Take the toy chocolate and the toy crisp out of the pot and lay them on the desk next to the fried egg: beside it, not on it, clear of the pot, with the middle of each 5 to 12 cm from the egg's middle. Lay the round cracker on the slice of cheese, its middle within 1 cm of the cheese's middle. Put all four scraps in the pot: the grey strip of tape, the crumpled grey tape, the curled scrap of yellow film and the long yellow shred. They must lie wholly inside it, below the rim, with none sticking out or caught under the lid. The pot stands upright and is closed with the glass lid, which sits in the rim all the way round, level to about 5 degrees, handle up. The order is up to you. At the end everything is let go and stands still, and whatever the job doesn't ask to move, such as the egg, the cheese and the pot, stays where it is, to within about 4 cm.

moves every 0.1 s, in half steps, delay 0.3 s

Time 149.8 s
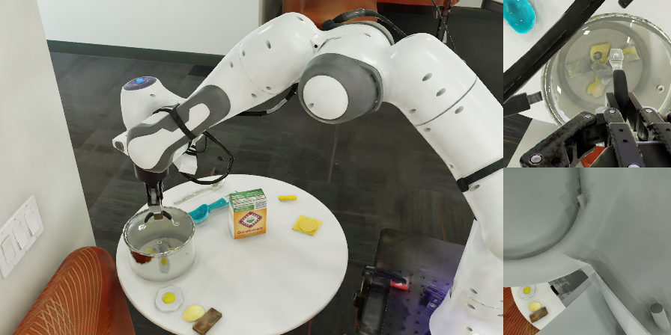C537 R446709481501600499515499401019e541589433

R504506498
R504506498
R504506498
R504506498
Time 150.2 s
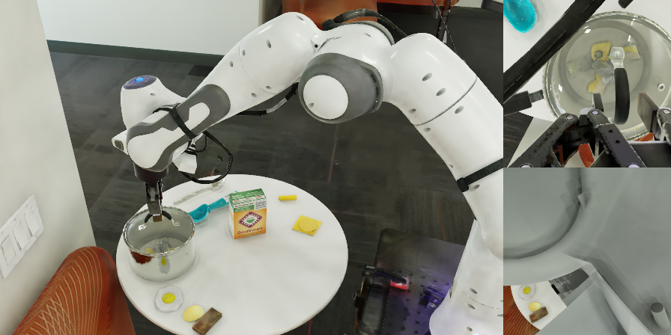C537 R446709481501600499515499401040e541589433

R504506498
R502504500
hold
R498482502
R498464502
R498428500
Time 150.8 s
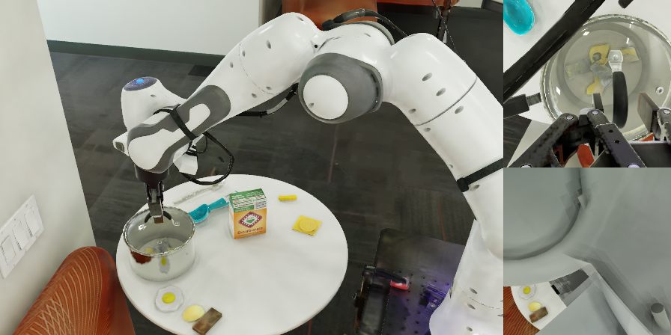C537 R447710480501600499515499401040e541589433

R502392500
R513368492500500500511
R526358485500500498511
R541370477500500496514
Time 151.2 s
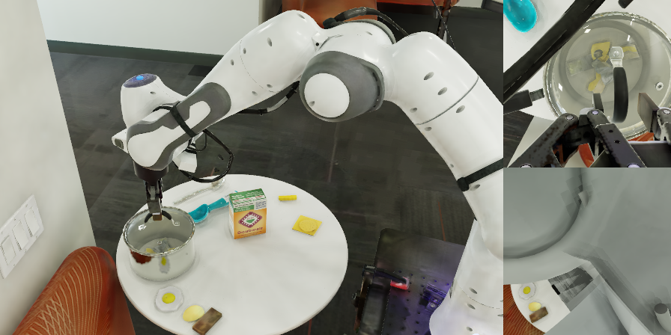C537 R446707481500600500515500401040e542588433

R551388472499500494505
R555414469499500494507
R553434471499500494500
R543458477499500494500
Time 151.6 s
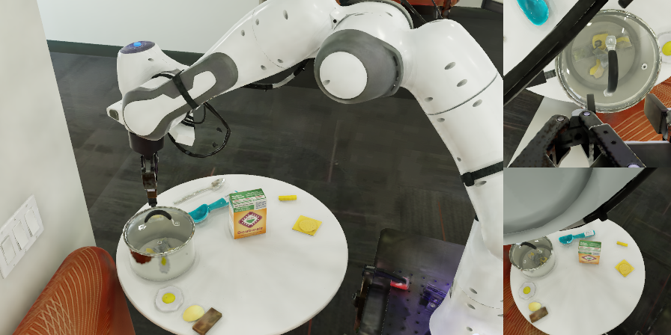C537 R446688481498600500515501401055e547579431

R536474483499500494500
R527486487
R523490489
R519490492
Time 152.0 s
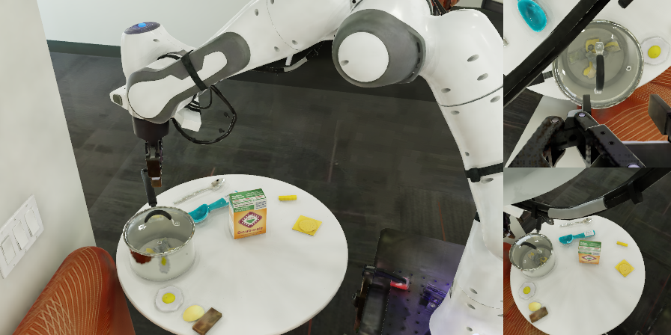C537 R449679478498600500516500401060e551572428

R517486492
R513486494
R512488497
R508492501
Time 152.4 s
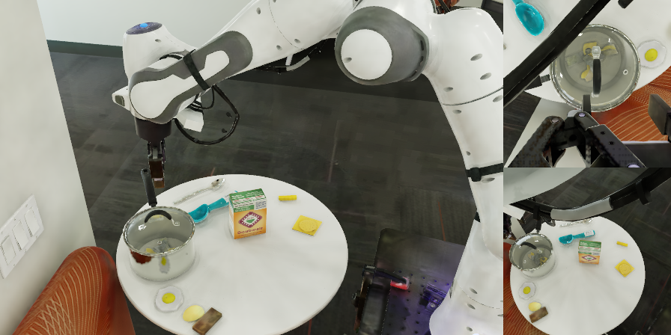C537 R451680478499600499516500401060e552571428

R504498503
R503502506
R501504506
R498504504
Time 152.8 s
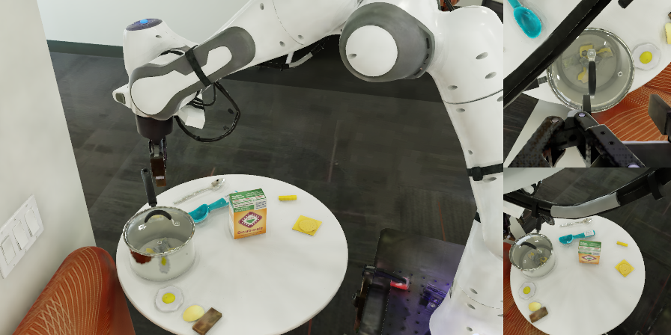C537 R452677476500600499516499401060e553569427

R496504502
R496502502
R496502502
R496502502
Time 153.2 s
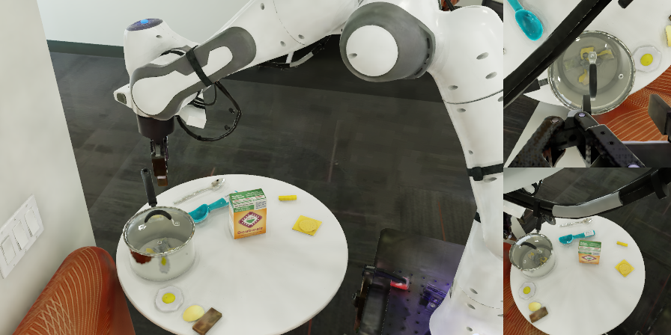C537 R453678477500600499516499401060e553569427

R496502502
R496502502
R496502500
R496502500
R496502500
R496502502
R496502502
R496502502
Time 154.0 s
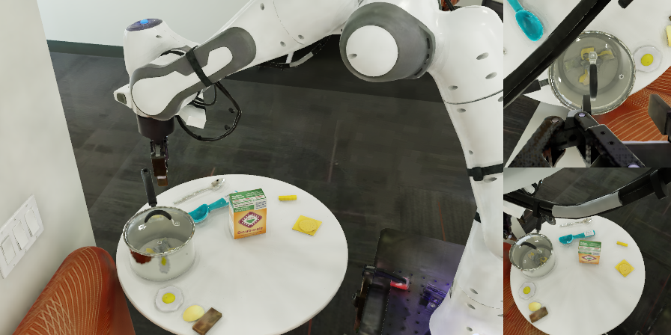C537 R453678477501600500516500401060e553569427

R496502502
R496502502
R496502502
R496502502
R494500503
R496500502
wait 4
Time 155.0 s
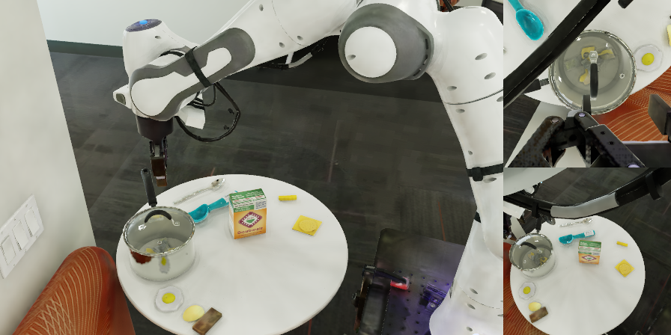C537 R453678477500600500516500401060e553570427

done
